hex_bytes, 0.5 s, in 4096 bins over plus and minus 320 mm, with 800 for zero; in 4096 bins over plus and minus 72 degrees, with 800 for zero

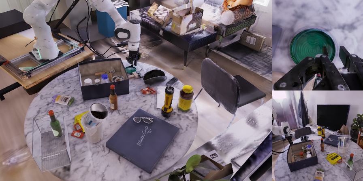R -15 939 1398, -2 100 0, 78 2 62, 28. Camera 972, 0 65 76, 100 0 0

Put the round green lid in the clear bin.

7FC7FD82F800800800AF0
